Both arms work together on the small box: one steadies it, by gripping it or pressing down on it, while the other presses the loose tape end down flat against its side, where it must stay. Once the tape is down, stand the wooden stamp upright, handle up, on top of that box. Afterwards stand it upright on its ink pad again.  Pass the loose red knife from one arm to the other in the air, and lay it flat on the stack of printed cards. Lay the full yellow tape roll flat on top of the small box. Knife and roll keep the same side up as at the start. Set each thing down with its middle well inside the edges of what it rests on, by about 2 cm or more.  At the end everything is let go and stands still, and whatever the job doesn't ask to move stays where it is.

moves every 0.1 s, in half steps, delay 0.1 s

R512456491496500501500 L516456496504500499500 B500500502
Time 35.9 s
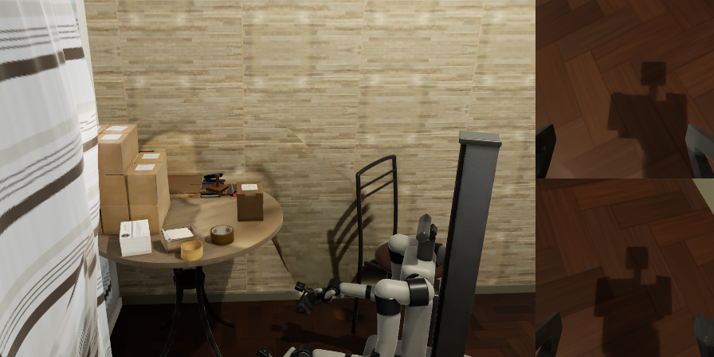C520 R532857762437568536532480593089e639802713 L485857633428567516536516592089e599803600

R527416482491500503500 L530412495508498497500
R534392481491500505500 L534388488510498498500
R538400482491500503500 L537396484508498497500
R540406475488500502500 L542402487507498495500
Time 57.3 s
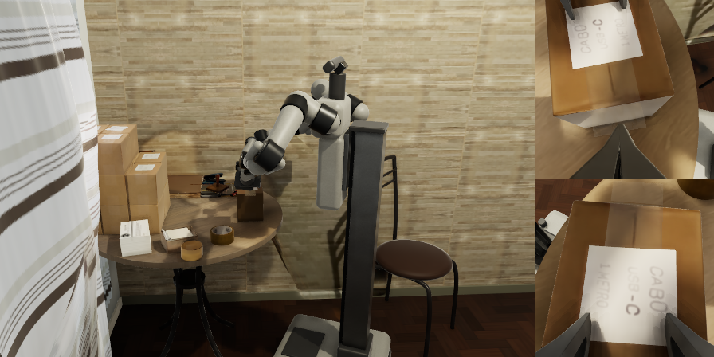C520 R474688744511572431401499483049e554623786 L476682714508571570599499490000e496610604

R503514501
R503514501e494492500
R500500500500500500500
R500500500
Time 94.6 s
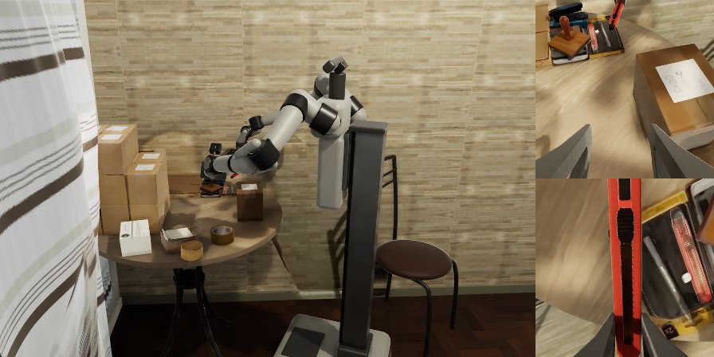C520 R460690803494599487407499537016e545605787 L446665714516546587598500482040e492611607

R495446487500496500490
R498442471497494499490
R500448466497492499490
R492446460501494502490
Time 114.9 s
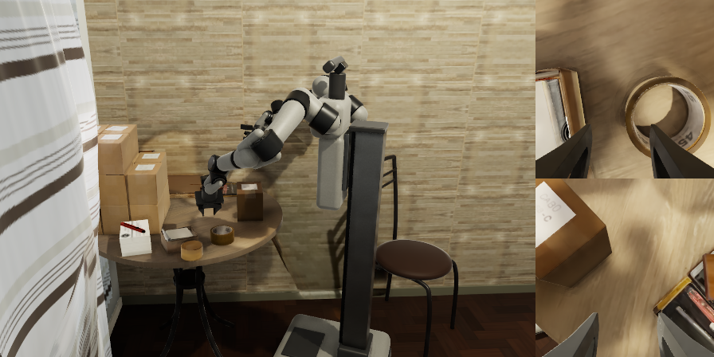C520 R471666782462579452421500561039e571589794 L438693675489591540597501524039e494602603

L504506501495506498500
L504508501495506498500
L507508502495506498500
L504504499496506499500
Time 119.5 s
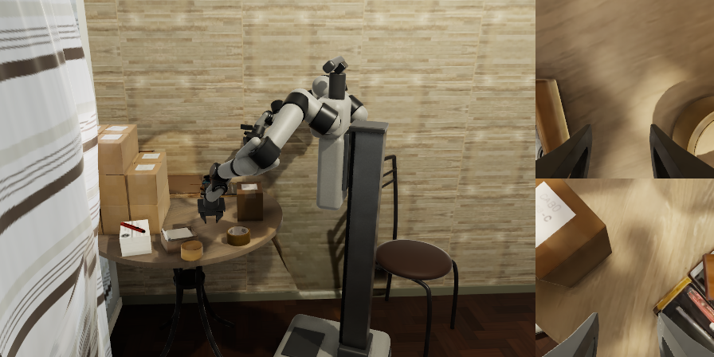C520 R471666782462579452421500561039e571589794 L440701678491592538598502519039e493609606

L543488491
L535496492
L531498493
L534502494
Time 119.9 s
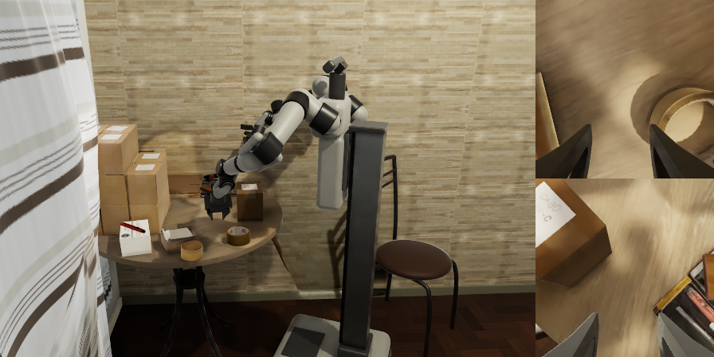C520 R471666782462579452421500561039e571589794 L446698677491592538598502519039e495605603

L531502493
L526502495
L526502497
L526502497
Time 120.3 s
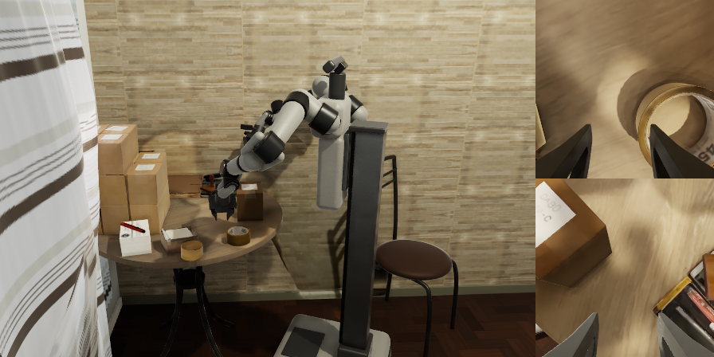C520 R471666782462579452421500561039e571589794 L450698676491592537598502519039e496603602

L526500497
L520500497
L515500499
L512502498
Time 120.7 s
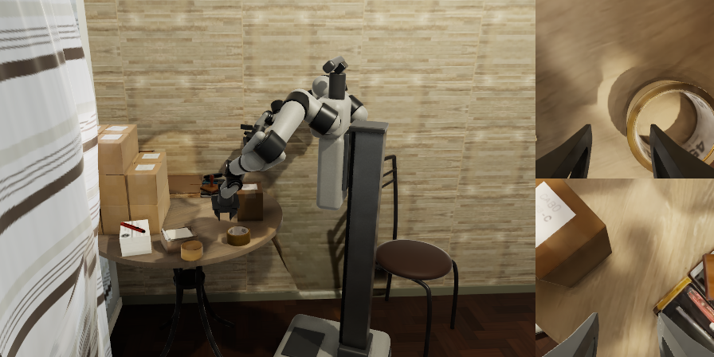C520 R471666782462579452421500561039e571589794 L453698676491592537598502519039e497603601

L510502499
L512502498
L510500499
L508500499
hold
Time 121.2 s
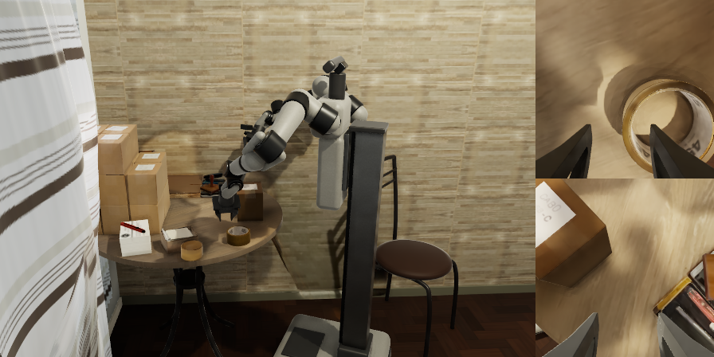C520 R471666782462579452421500561039e571589794 L454699676492592537598501519039e497603601

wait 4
L502520499
L502542499
L503552497
L503544503
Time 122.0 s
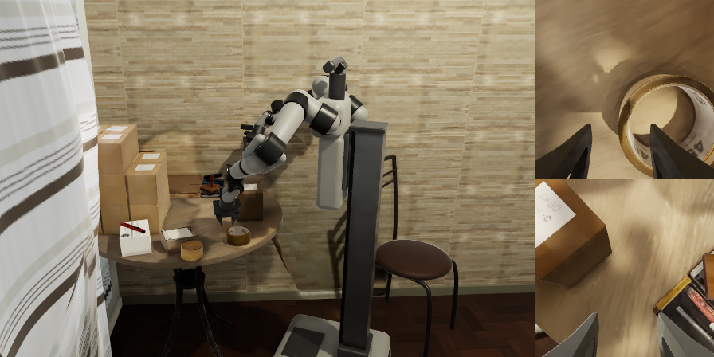C520 R471666782462579452421500561039e571589794 L455705675493593537598499520039e497606602

L499532504
L497518503
L497514503
L494514502
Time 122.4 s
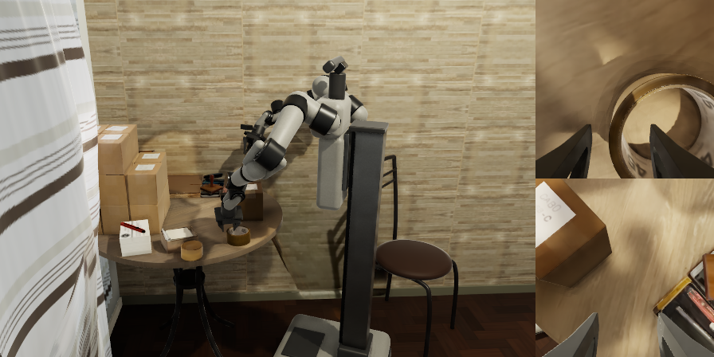C520 R471666782462579452421500561039e571589794 L456710675493593537598499520039e497610603

L494516502500502500500
L494514502
L497514503
L499514503
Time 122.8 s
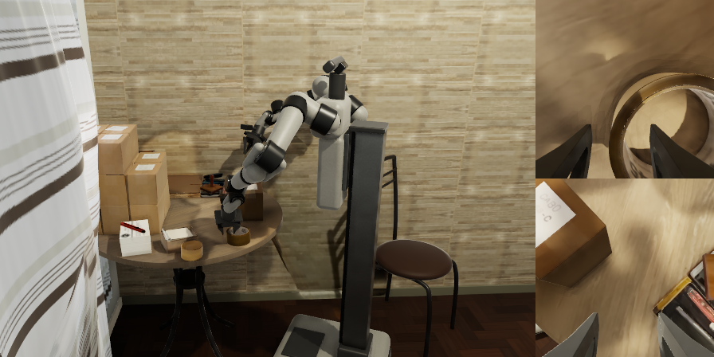C520 R471666782462579452421500561039e571589794 L456713675494593536598499520039e497612604

L497512503
L496506506
L495500504
L495498504
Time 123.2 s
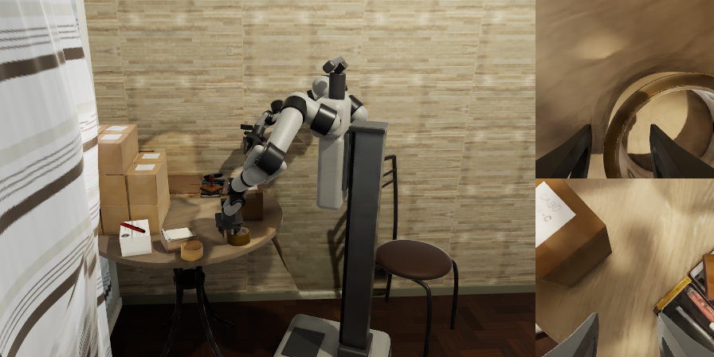C520 R471666782462579452421500561039e571589794 L456715675494593536598499520039e497613604

L494496502
L494498502
L494498502
L494498502
L496498501
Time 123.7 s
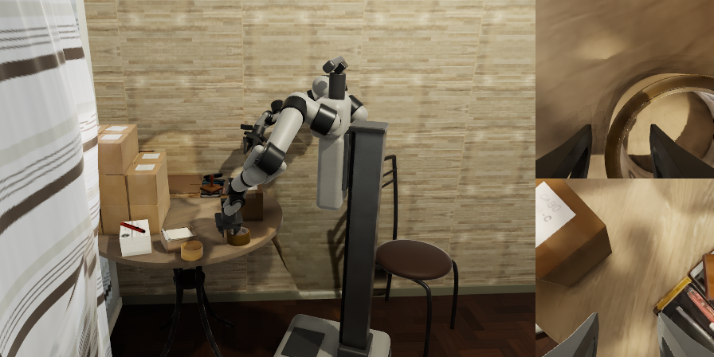C520 R471666782462579452421500561039e571589794 L456715675494593537598499519039e497613604

hold
hold
hold
L500498500500500500461
L500498500500500500461
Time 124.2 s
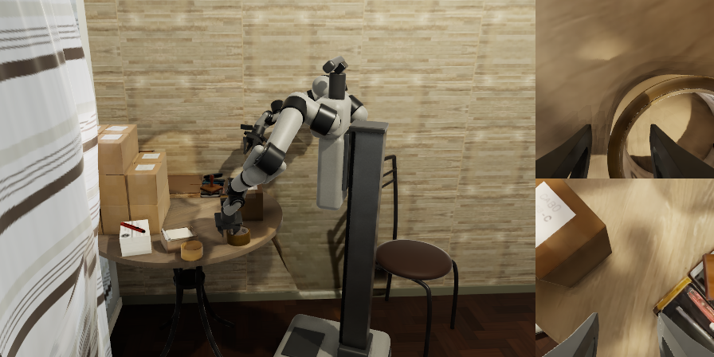C520 R471666782462579452421500561039e571589794 L456715675494593537598499519025e497613604

L500498500500500500476
L500498500500500500489
L500498500500500500489
L500498500500500500489
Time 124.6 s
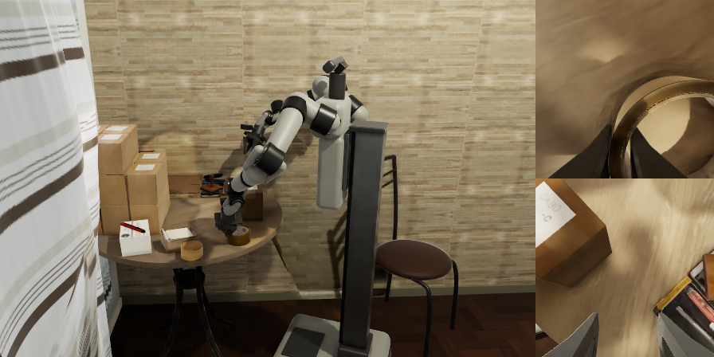C520 R471666782462579452421500561039e571589794 L456715675493593537598499519012e496611604

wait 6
L500460500500504500490
L499422503500508500490
L493396511501510502490
L489396517499508503490
L501398538500510500490
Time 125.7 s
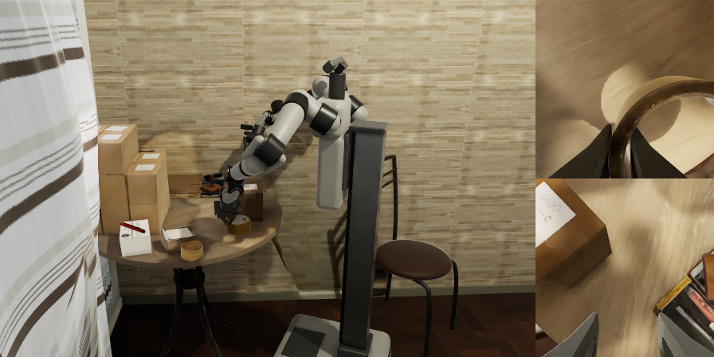C520 R471666782462579452421500561039e571589794 L455699678495593537599500513012e496604603

L506400553500510500490
L508406565501510502490
L507412574503512501490
L511434579502512499490
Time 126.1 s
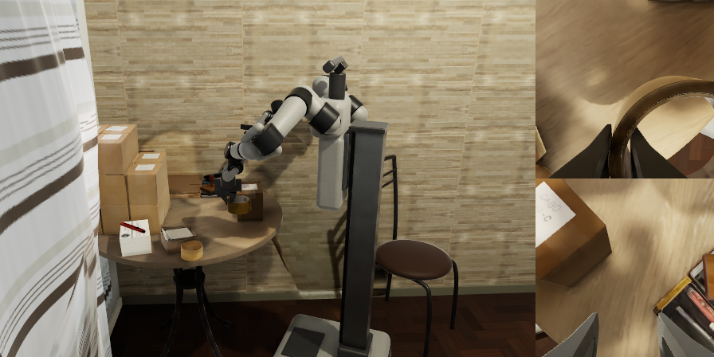C520 R471666782462579452421500561039e571589794 L457682688498593537600499506012e493598605

L506448576503508501490
L510464569502508499490
L508476569502508499490
L506482575501508502490
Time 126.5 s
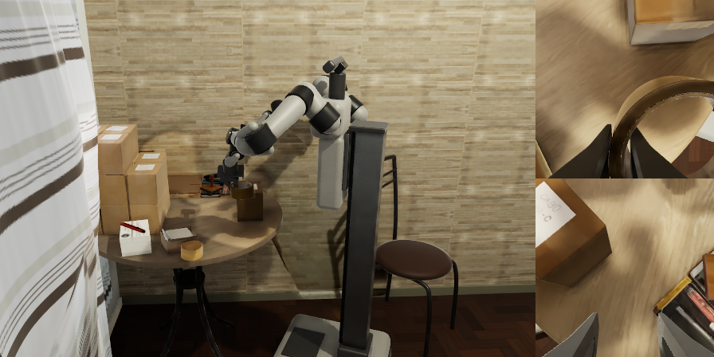C520 R471666782462579452421500561039e571589794 L459675701501593537600499500012e488600612

L509486578501506502490
L510488581503508501490
L508492580503508501490
L508494580501508502490
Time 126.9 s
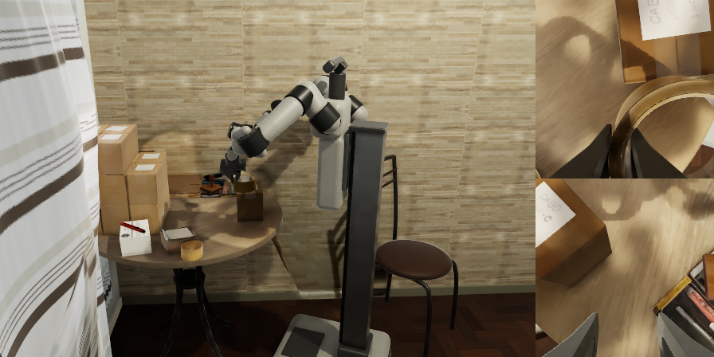C520 R471666782462579452421500561039e571589794 L461674716503593538600499496012e483605622

L506494553e486524543
L508494552501506502490e488522545
L509498561500504500490
L511498577500506500490
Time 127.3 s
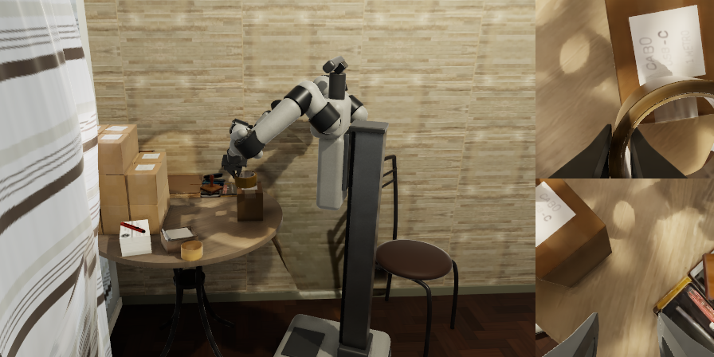C520 R471666782462579452421500561039e571589793 L461674727503593537600500493012e480609632

L512494557502506499490
L508498546503506501490
L502506540499506503490
L505506543498506501490
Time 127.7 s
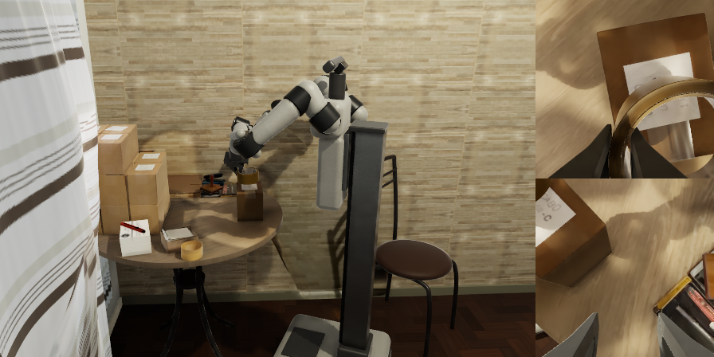C520 R471666782462579452421500561039e571589793 L463674736504593537599500490012e478612641

L510496545502506499490
L505494530
L500508511501504502490
L499514503
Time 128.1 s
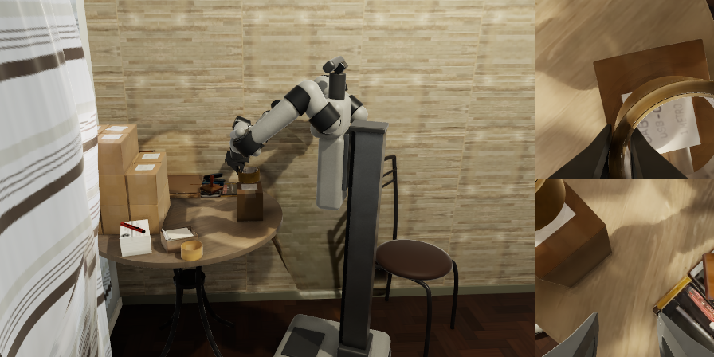C520 R471666782462579452421500561039e571589793 L464675743506593538599499486012e478612647

L497516499498504501490
L499512503
L501514504501504502490
L501512504
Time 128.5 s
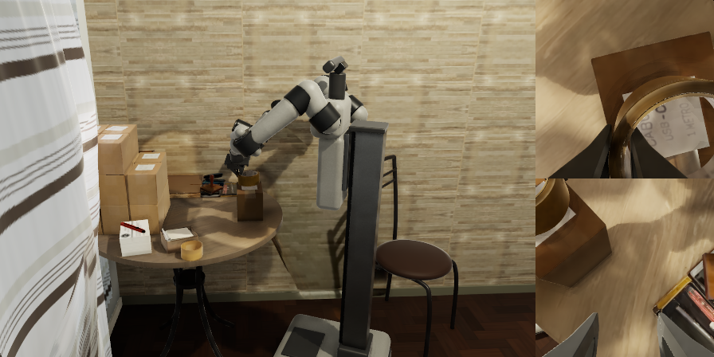C520 R471666782462579452421500561039e571589793 L464678742506593537599500484012e478613647

L501512502
L500508500
hold
hold
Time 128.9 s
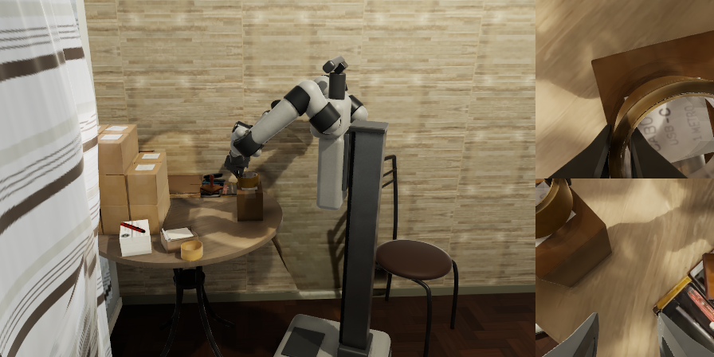C520 R471666782462579452421500561039e571589793 L464680743506593537599500484012e478613647

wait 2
L501502502
L501506502
L500510500
L502510499
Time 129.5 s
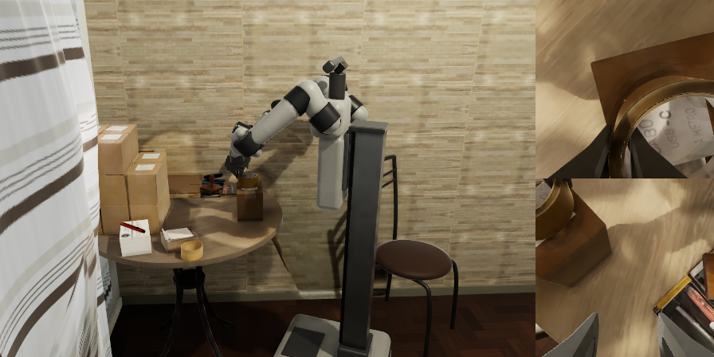C520 R471666782462579452421500561039e571589793 L464681743506593537599500483012e478614648

L500510500
L498508501
L498508501
L500508500
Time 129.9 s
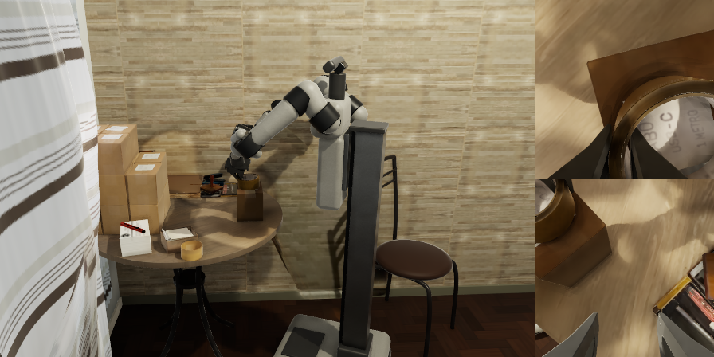C520 R471666782462579452421500561039e571589793 L464683743506593537599500483012e478614648

L500508500
L500500500
L500500500
hold
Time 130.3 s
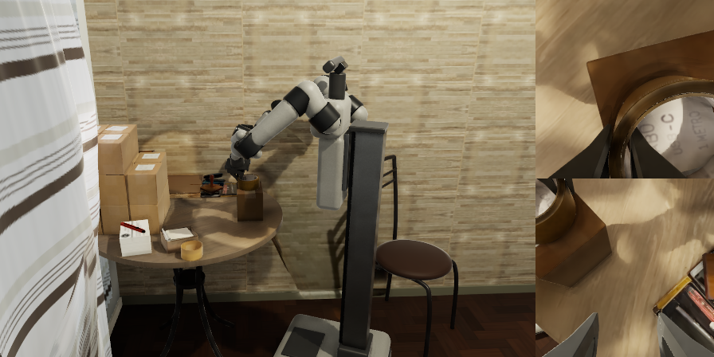C520 R471666782462579452421500561039e571589793 L464683743506593537599500483012e478615648

hold
L500500500500500500523
L500500500500500500523
L500500500500500500519
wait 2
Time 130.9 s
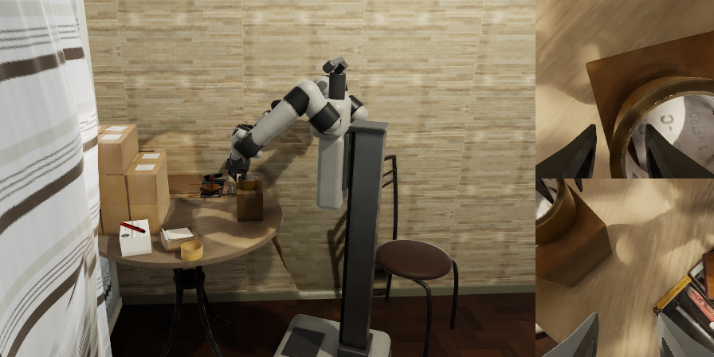C520 R471666782462579452421500561039e571589793 L464683743506593537599500483033e478615648

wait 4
L499470498
L501442497
L495422485
L482420468500502500500
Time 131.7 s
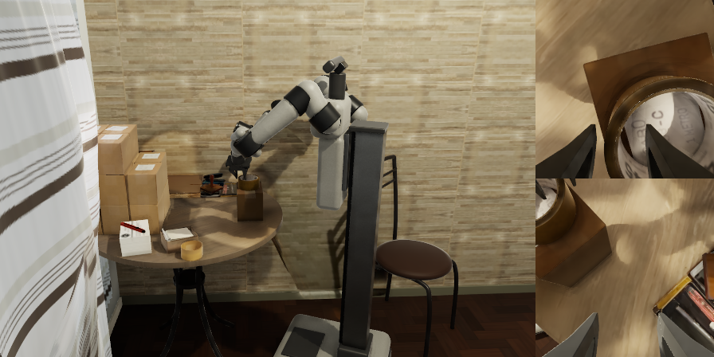C520 R471666782462579452421500561039e571589793 L465678743507592537598500482033e478612647

L478448451
L480468456
L486478467
L493480475
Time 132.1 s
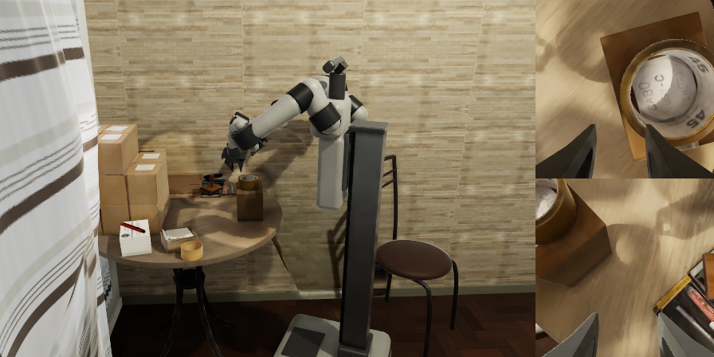C520 R471666782462579452421500561039e571589793 L461669735507593536598500482033e477605640

L491478482
L493482486
L495484487
L498484488
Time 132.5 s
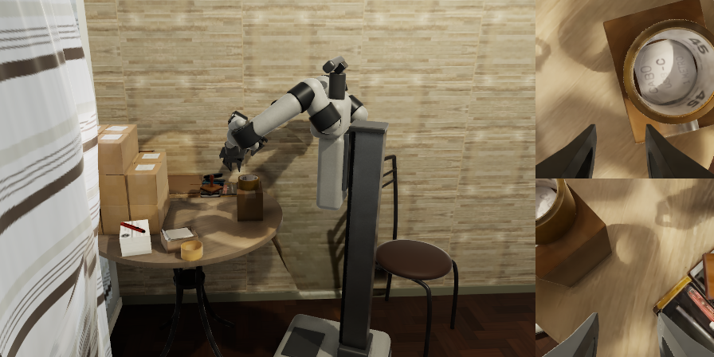C520 R471666782462579452421500561039e571589793 L460668731507593536598500482033e478602636

L496482489
L495482491
L496486495
L499488498
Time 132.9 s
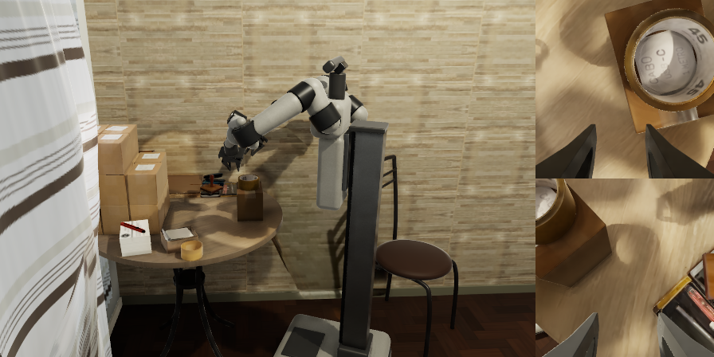C520 R471666782462579452421500561039e571589793 L459666729507593536598500482033e478601634

L503490501
L503490501
L501490502
L501490502
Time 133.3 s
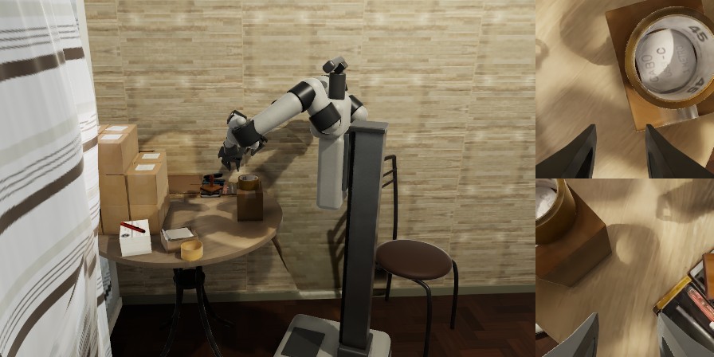C520 R471666782462579452421500561039e571589793 L459666729507593536598500482033e478601634

L501492502
L501496502
hold
hold
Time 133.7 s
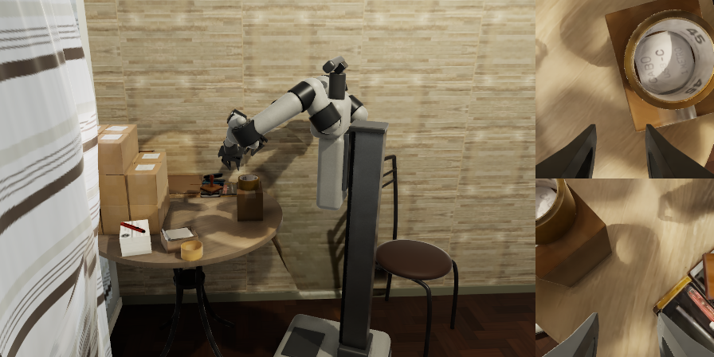C520 R471666782462579452421500561039e571589793 L459665729507593537598500482033e478600634

hold
hold
hold
hold
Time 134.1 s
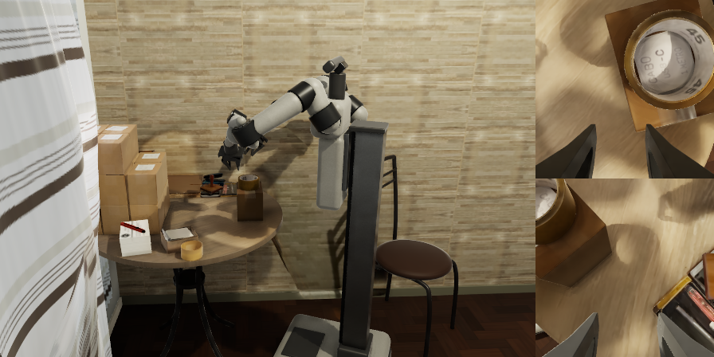C520 R471666782462579452421500561039e571589793 L459665729507593537598500482033e478600634

hold
hold
hold
hold
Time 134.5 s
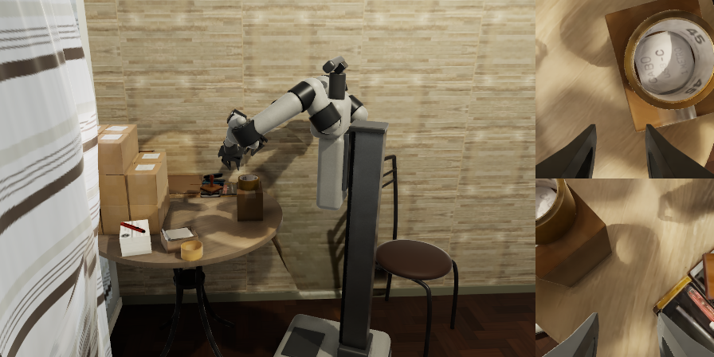C520 R471666782462579452421500561039e571589793 L459665729507593537598500482033e478600634

hold
hold
hold
hold
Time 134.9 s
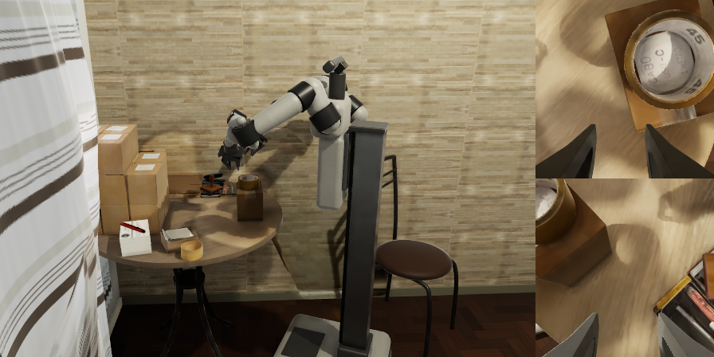C520 R471666782462579452421500561039e571589793 L459665729507593537598500482033e478600634

done
